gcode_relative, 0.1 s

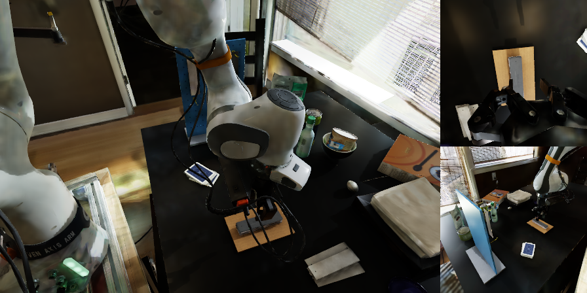R 429 -107 75, -4 9 -99, 29 95 8, 62. Camera 160 -400 626, 37 66 -65, 86 -51 -2

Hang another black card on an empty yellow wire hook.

G91 G1 X-0.4 Y-2.7 Z-5.1 A-1.2 B-0.7 C0.8 S61.6
